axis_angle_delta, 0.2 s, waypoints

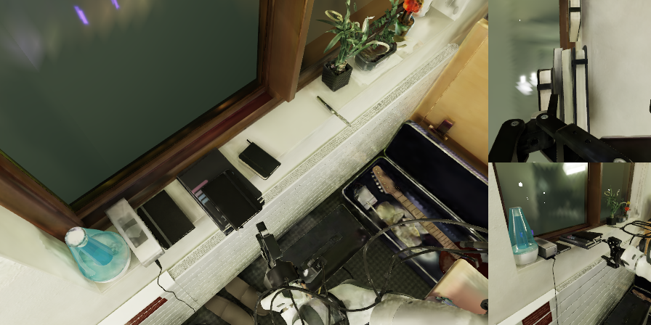R 599 127 -10, 95 -31 -2, -2 0 -100, 88. Camera 410 350 944, 34 -30 -89, -67 -74 0

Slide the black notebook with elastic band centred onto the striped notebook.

position: 2.5 -0.2 1.0; rotation: 0.00 -0.78 -0.63 1.5
